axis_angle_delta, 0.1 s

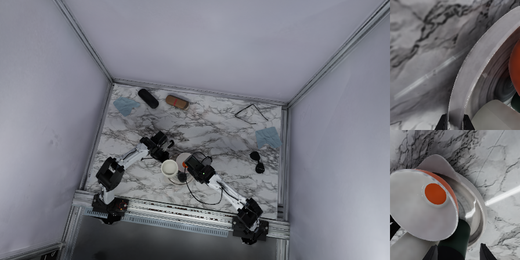R 237 -47 118, 14 25 -96, -59 -76 -28, 40. L 284 124 29, -21 -45 -87, -32 -81 49, 16. Camera 64 -65 1439, 29 4 -96, 15 -99 1

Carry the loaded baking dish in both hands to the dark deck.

right position: -1.7 -1.6 0.9; rotation: 0.12 -0.33 0.94 12.3; gripper: 4.0
left position: 0.0 0.0 0.0; gripper: 1.5
